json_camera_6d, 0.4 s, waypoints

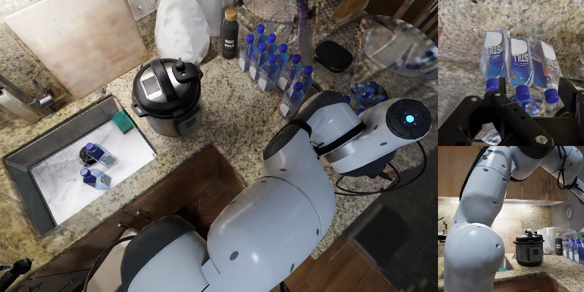R 411 -44 724, 30 0 95, -77 -59 24, 60. Camera 1068, 0 -39 -92
{"arm": {"position": [0.411, -0.044, 0.724], "rotation": [-0.565, 0.807, 0.175, -0.769, -0.591, 0.245], "gripper": 0.060}}

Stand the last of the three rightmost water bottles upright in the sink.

{"arm": {"position": [0.503, -0.068, 0.762], "rotation": [-0.668, 0.713, 0.211, -0.651, -0.698, 0.297], "gripper": 0.060}}
